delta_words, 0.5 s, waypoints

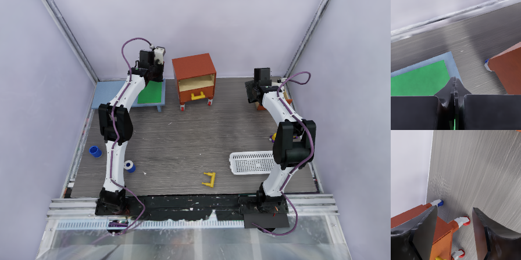R 251 760 665, 17 68 71, 24 67 -70, 41. L -186 777 784, 23 60 77, 96 0 -28, 0. Camera 929, -1 86 51, 100 1 0

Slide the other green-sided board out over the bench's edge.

R right 88 down 32 near 5 tipnear 19 cw 14 tipright 15 open 7 L cw 1
